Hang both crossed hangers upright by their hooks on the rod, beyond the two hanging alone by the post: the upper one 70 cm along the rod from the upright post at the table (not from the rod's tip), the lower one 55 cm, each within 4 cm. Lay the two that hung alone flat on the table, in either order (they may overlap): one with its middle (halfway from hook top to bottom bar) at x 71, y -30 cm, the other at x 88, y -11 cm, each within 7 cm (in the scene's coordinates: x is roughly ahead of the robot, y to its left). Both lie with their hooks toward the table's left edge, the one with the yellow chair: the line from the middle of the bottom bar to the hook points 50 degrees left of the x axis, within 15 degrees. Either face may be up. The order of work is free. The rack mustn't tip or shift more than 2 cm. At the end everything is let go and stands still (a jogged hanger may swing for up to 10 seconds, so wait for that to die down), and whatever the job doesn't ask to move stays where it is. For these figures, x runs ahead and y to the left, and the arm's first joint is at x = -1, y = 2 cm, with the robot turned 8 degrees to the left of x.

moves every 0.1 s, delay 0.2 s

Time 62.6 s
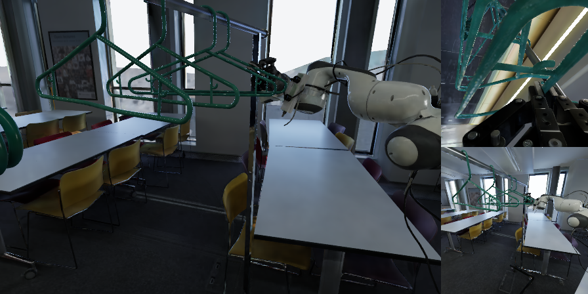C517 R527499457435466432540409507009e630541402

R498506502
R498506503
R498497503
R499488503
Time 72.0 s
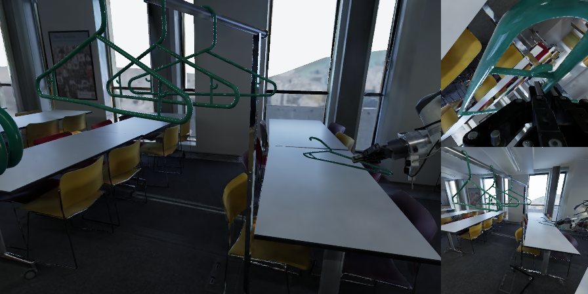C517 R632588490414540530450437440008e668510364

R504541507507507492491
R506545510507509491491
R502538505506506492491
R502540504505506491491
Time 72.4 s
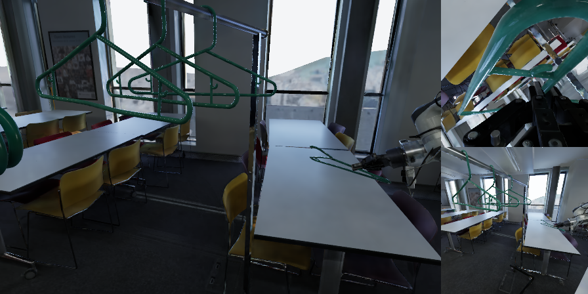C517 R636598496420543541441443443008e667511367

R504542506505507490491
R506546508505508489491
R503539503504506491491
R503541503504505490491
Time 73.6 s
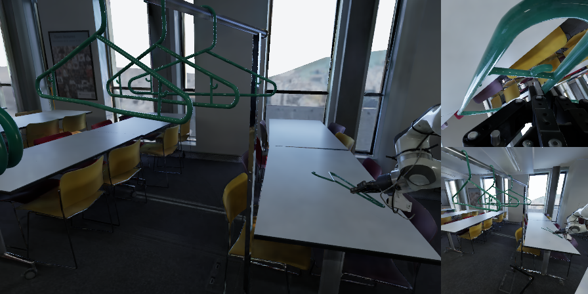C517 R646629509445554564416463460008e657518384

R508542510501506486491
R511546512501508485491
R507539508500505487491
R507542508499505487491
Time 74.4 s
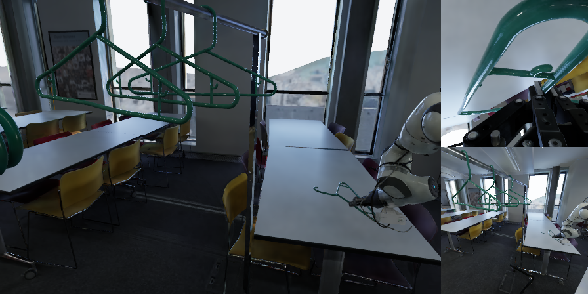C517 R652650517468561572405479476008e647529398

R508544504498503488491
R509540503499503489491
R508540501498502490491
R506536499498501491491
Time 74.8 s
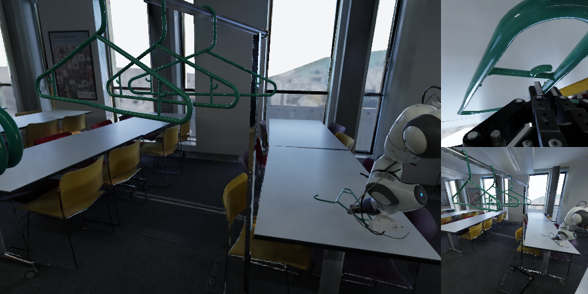C517 R654663521477564574403485482008e641538404

R505531497498500492491
R504524496499499492491
R503519495499499493491
R502515494499498494491
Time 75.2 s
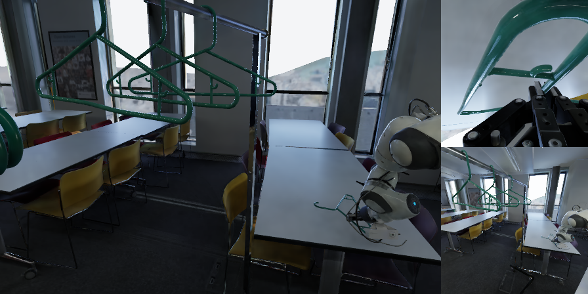C517 R655671522480565573402487484008e638544408

R501513494499498495491
R501512493500498495491
R501512493500498495491
R501513493500497495491
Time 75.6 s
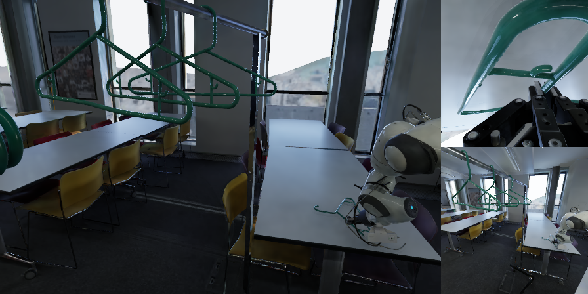C517 R655675522481565573402489485008e637547410

R500512493500497496491
R500508493500497496491
R500505493500497496491
R500503493500497496491
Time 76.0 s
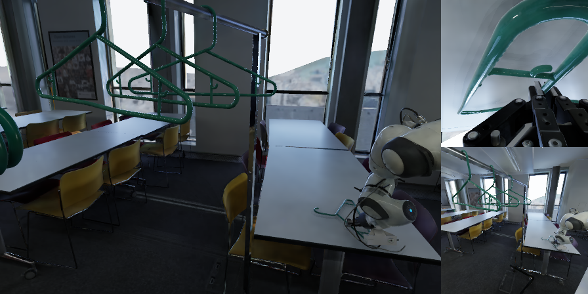C517 R656677522481565573402489485008e636549411

R499503492500497496491
R499503492500497496491
R500502492500498497491
R500501493
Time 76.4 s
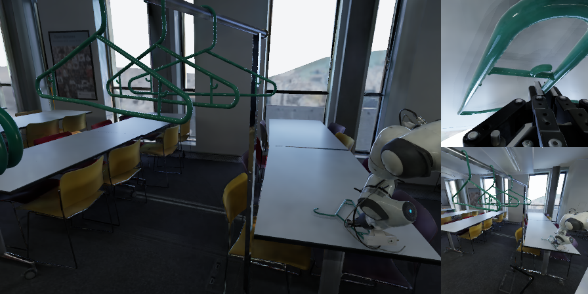C517 R655678522482565573402491484008e636549411

R500500494
R500499495
R500498497
R500498498
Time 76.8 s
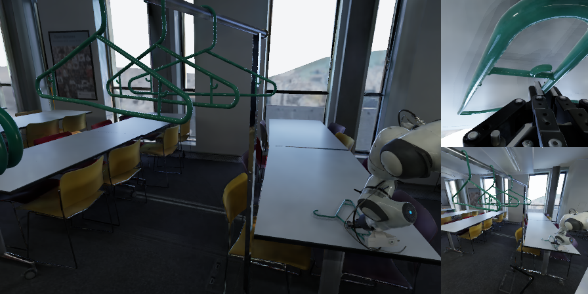C517 R656679521482566573402493482008e636549411

R499497499
R499497499
R499497499
R499497499
R499498500
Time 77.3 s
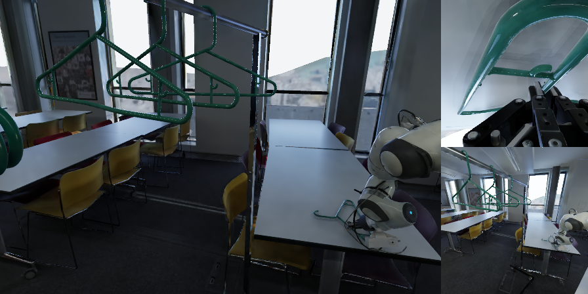C517 R656679520482566573402493483008e635549411

hold
hold
hold
hold
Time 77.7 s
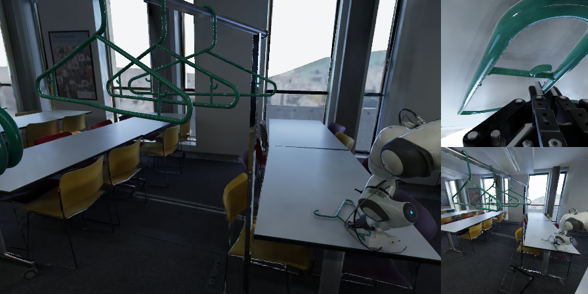C517 R656678520482566573402493483008e636549411

hold
R500501500499500500523
R500501500499500500523
R500501500499500500522
R500501500499500500513
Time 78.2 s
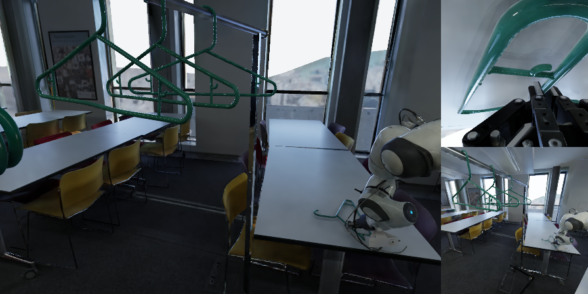C517 R656678520482566573402493483019e636549410

hold
hold
hold
hold
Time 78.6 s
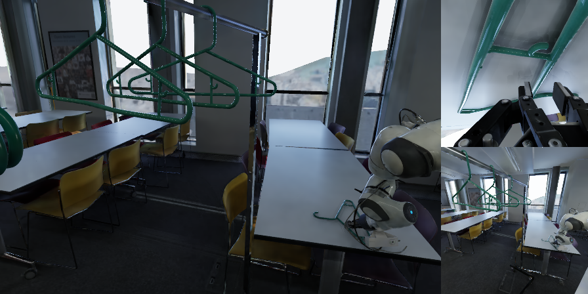C517 R655678520482566573402493482032e636548410

hold
hold
hold
hold
R502486498
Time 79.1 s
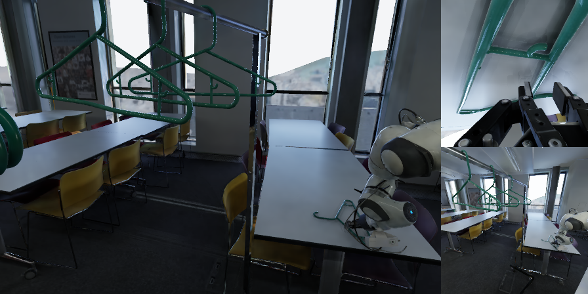C517 R655678520481566573402492482032e636548410

R502472495
R496451491500499502500
R490435486500499504500
R476428482499497509500
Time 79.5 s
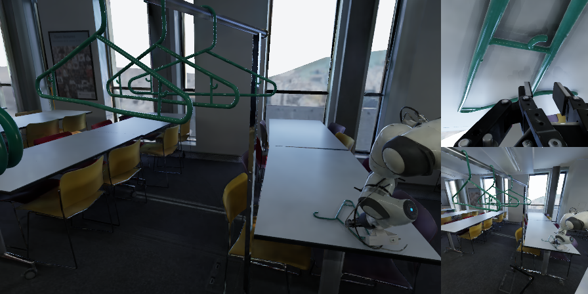C517 R655674520482567572402493482032e637544408

R464427479498496513500
R452432477497494516500
R448437476496493518500
R446442476494493519500
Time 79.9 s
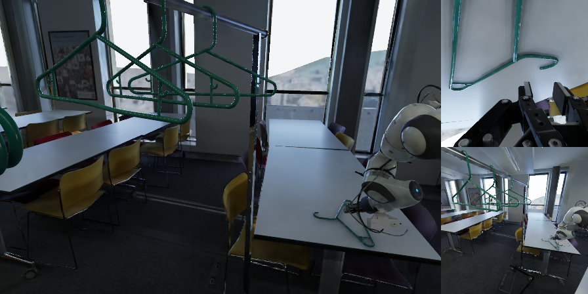C517 R648652519473565571404483479032e642532399

R446445477493493520500
R444448478492492521500
R441450478491492522500
R438454478490491524500
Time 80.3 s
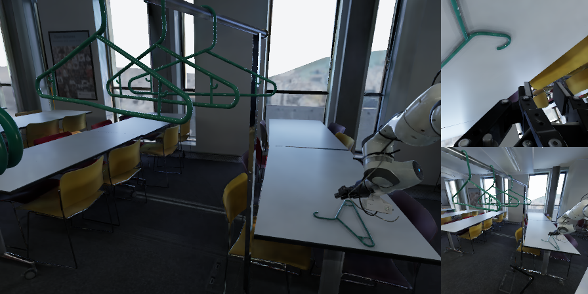C517 R632633515457563565410466473032e648522388

R437457478489490524500
R436460478488490525500
R436461479487489525500
R436461479486489524500
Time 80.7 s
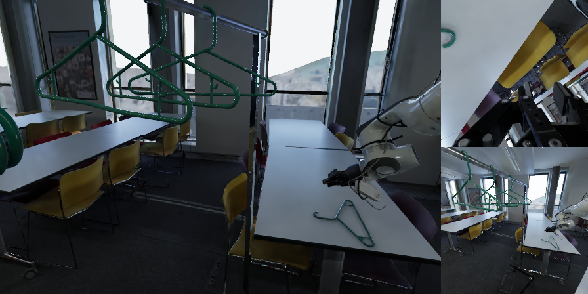C517 R614617511439557555422445470032e652517381

R436460481485488523500
R437458483484488521500
R437457483484487520500
R439456483483486518500
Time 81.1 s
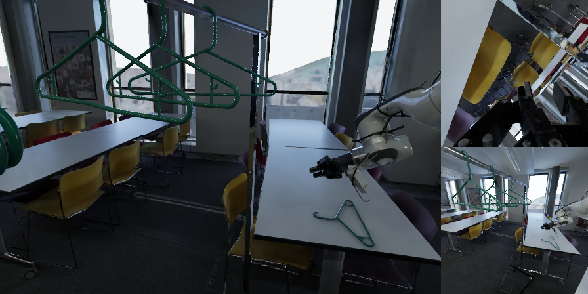C517 R596603505422548540440426470032e653515377

R440456482482485517500
R442455481481484516500
R443455480481484515500
R444456480480483514500
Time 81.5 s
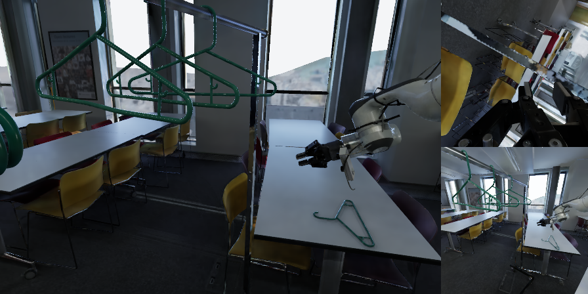C517 R578586499410538522457413474032e653515376

R444457481480482513500
R445459481480481511500
R446459482479480510500
R447459481479478509500
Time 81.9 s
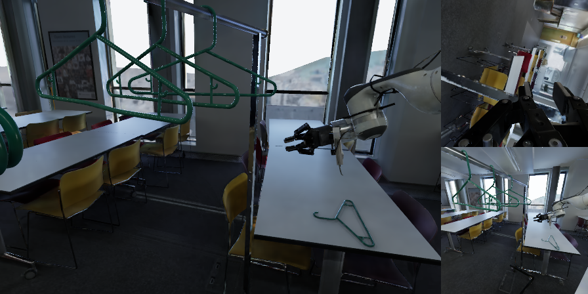C517 R563568491404527502473405484032e652516378

R447459480480478509500
R447460478480477509500
R447460477481477509500
R446459474482476510500
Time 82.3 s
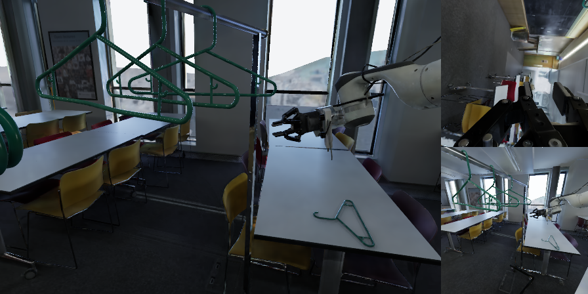C517 R549552483404517480483402496032e648519383

R447460473482475510500
R447462469484474509500
R448464466485473509500
R455472467488475508500
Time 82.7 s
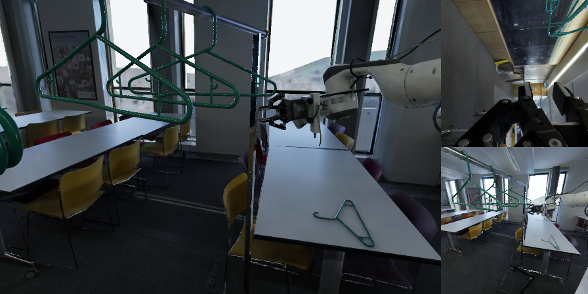C517 R535536472409504458491401508032e643525390

R462480470490478507500
R470487475492480506500
R476492479494483505500
R480496481495485505500
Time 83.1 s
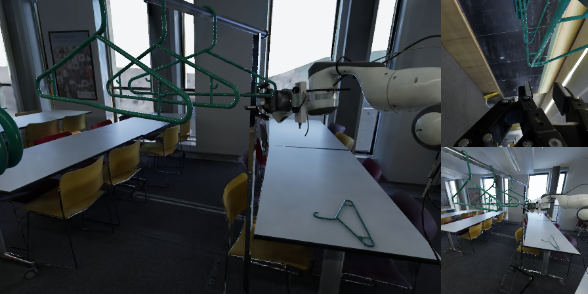C517 R523526462419494442496401515032e637532397

R483500483496487504500
R485502484496488503500
R486504485496489502500
R487505487496490502500
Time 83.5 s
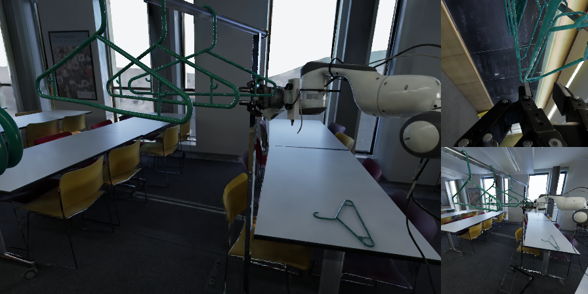C517 R519522457425490435499401516032e634537400

R488507488496491502500
R489507488496491501500
R490508488496491501500
R490508488496491501500
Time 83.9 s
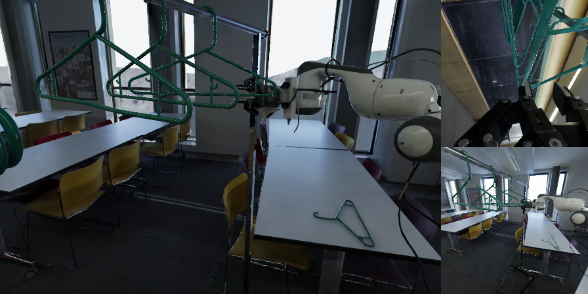C517 R517520454428489432500401517032e632540402

R491509490496492501500
R492510492497493501500
R494511493497494500500
R495511493497494500500
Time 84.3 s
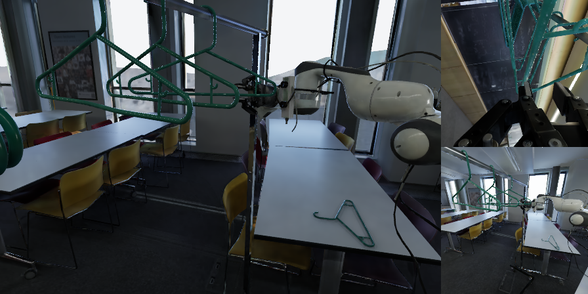C517 R516519453430488430500401517032e631542403

R495511493496494500500
R495512493496494500500
R495512496497495500500
R496510498498497500500
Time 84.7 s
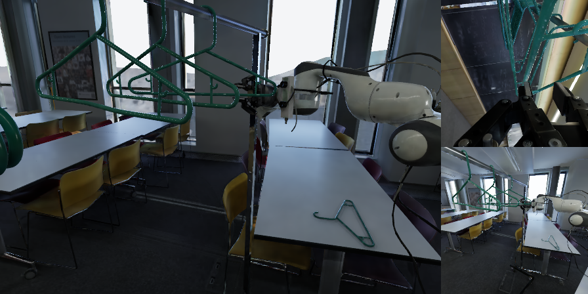C517 R516520452432486428500402519032e630543404

R498506500
hold
R502497501
R502496500
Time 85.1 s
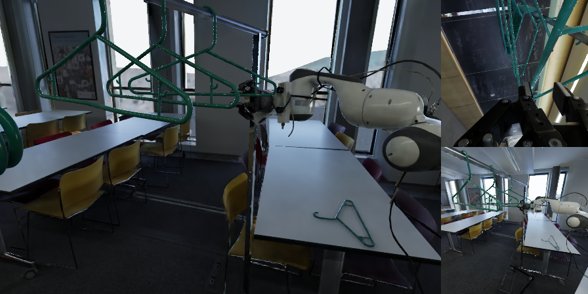C517 R514523451434485426500402521032e628546405

R501498500
hold
hold
hold
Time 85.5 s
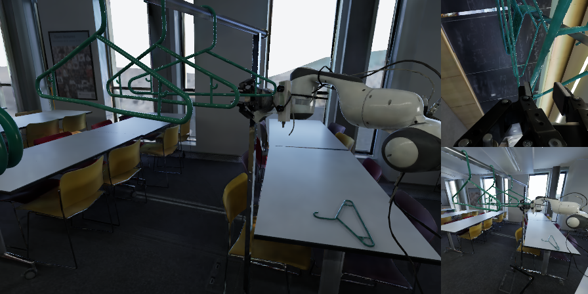C517 R514522451434485426499402520032e628546405

R494499492
R487498485
R481497479
R477496476
R475495477
R476496478500503500500
R483498485501504500468
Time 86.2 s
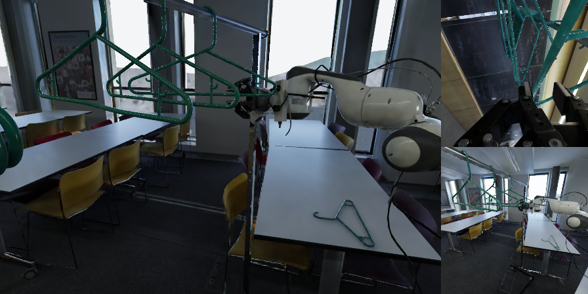C517 R509521445436485425498402521032e626545402

R490500492501504500468
R495501498501504501471
R497503500501503501482
R497503501501503501491
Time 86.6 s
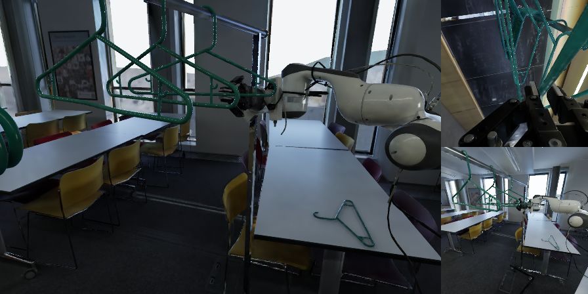C517 R506519441435485425498402521009e625543400

R498503501501503501491
R498503500501503500491
R499502500
R500502499
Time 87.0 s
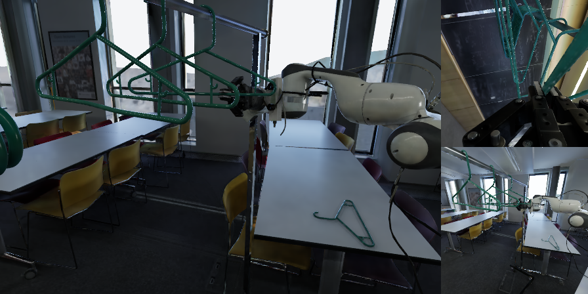C517 R505520441434485426500402520009e626541399

R500502500
R500502500
R500495500
R500487500
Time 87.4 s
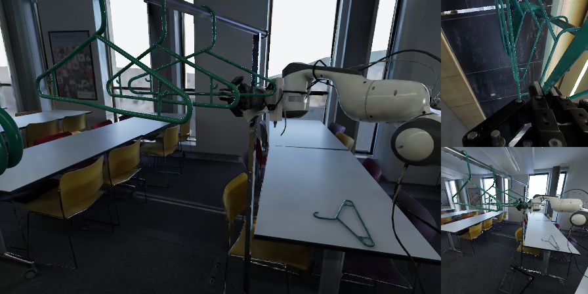C517 R505520441433486427499402520009e627540398

R500479501
R500471501
R506468502
R512468503
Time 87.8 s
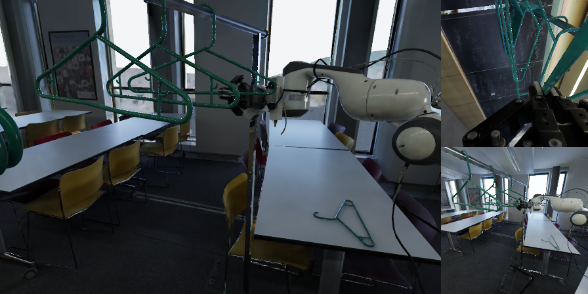C517 R505516440433486427500402519009e627539398

R524476505
R531483506
R535489504498498500491
R531494501498497500491
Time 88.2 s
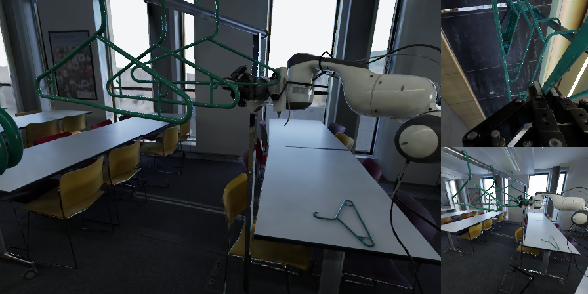C517 R510511442431487428500402518009e630537397

R527495498498497500491
R523496496499497500491
R521496495499497501491
R519496496500497501491
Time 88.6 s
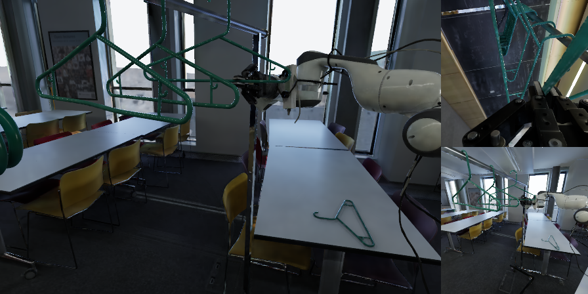C517 R517511444431486428499402520009e633534397

R518496496500497501491
R517496497500497501491
R517495497500497502491
R517495498500497502491
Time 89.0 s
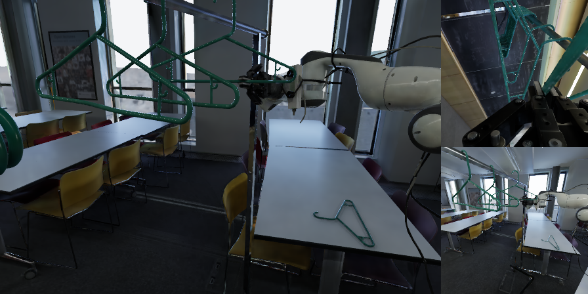C517 R520511444432487428498402520009e635532396

R514495498
R511495498
R509495497
R507494497
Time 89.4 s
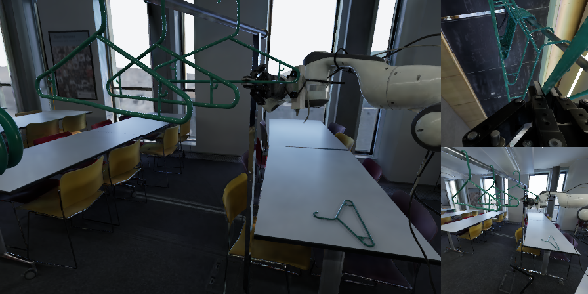C517 R522511444432486428498402520009e636531395

R506495498
R504495500
R502496501
R501497502
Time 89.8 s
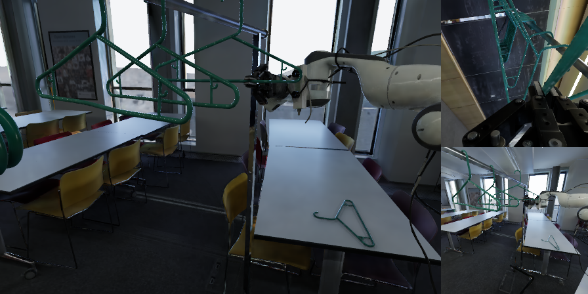C517 R524510443434486427499402520009e636531395

R499498502
R499499501
R498500501
R498500501
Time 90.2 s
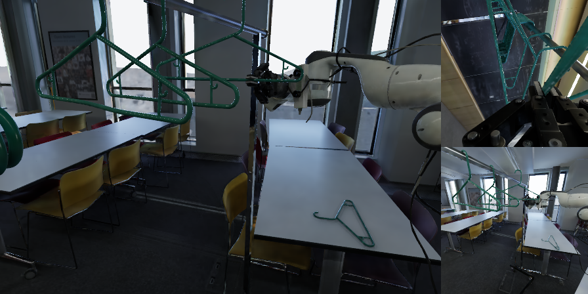C517 R525510443434485427499402520009e637531395

R498500501
R498501500
R498501500
R498501501
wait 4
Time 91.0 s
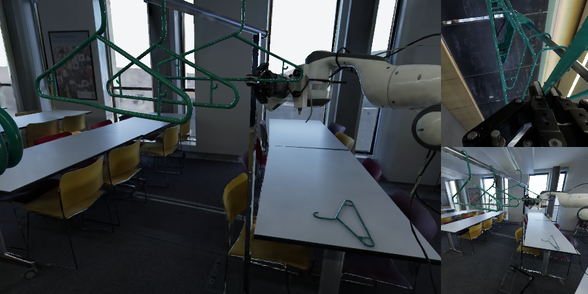C517 R524510443434485427500402520009e636531395

hold
hold
hold
hold
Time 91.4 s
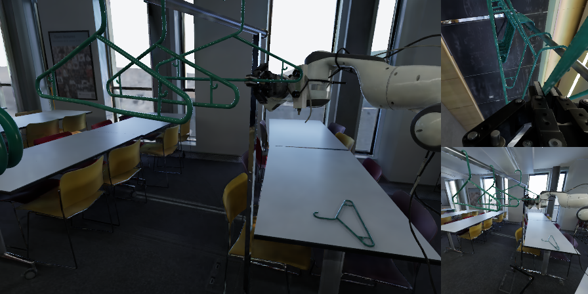C517 R524510444434485426500402520009e636531396

hold
R514503497504501499491
R528506496508502498491
R540513496512504497491
R548519496514506495491
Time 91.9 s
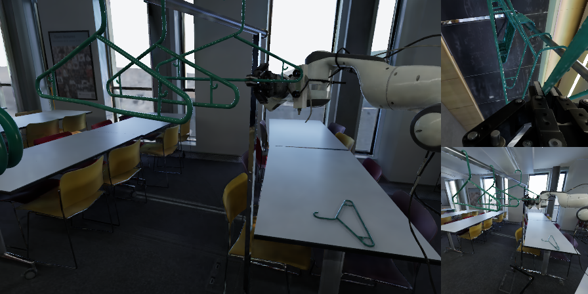C517 R526510444434487426499402518009e637531395

R552523495514507494491
R542519492510505495491
R540523492509506495491
R538528493509506494491
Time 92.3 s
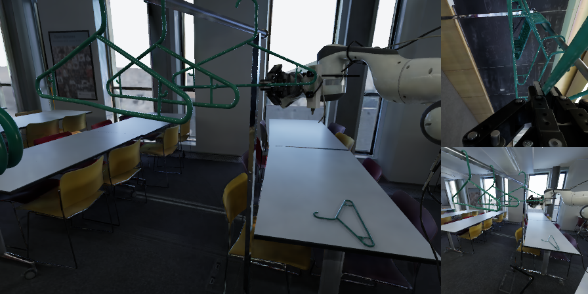C517 R538514446430500428495400505009e642526392

R541534495510507492491
R535528494508506494491
R535529496507507493491
R536532497508508492491
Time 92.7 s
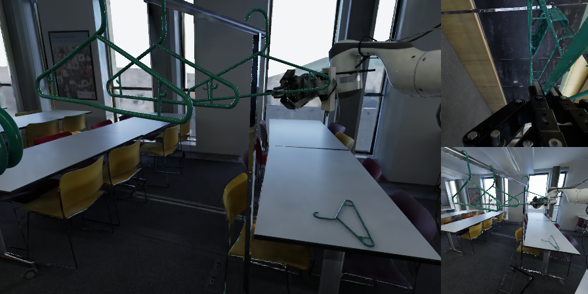C517 R548521448427511433488401497009e647522387

R538537499509509491491
R530530498507509493491
R530531499507509492491
R530534500508510491491
